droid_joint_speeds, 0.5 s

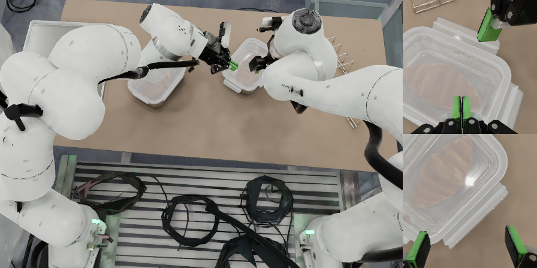R joints 28 -7 -4 -138 -5 145 17, 489 -191 111, 23 6 -97, 22 -97 -1, 81. L joints -28 24 -7 -109 -71 137 114, 514 -77 76, -7 -78 -63, -100 8 0, 0. Camera -149 10 1114, 37 1 -93, 5 -100 1

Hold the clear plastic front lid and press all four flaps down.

[0.03, -0.06, 0.12, -0.11, -0.12, 0.11, 0.26, 0.00, 0.00, 0.00, 0.00, 0.00, 0.00, 0.00, 0.00, 1.00]
